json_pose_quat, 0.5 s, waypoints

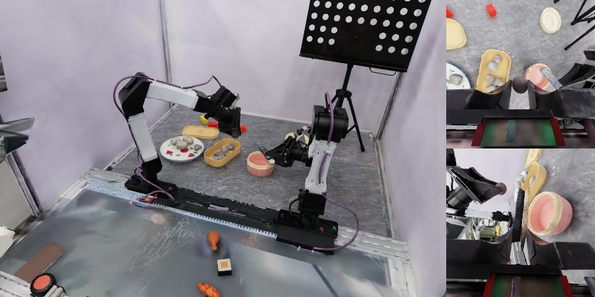R 240 -118 106, 28 95 -16, 32 -25 -91, 32. L 287 42 158, 72 -27 -64, -13 -96 26, 35. Camera -778 -256 817, 79 26 -56, 32 -95 0
{"right": {"position": [0.240, -0.118, 0.106], "rotation": [0.611, -0.761, -0.039, -0.214], "gripper": 0.032}, "left": {"position": [0.287, 0.042, 0.158], "rotation": [0.148, 0.905, -0.006, 0.398], "gripper": 0.035}}

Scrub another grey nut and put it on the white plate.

{"right": {"position": [0.245, -0.119, 0.104], "rotation": [0.602, -0.765, -0.038, -0.225], "gripper": 0.000}, "left": {"position": [0.220, 0.214, 0.129], "rotation": [0.137, 0.981, -0.093, 0.099], "gripper": 0.000}}
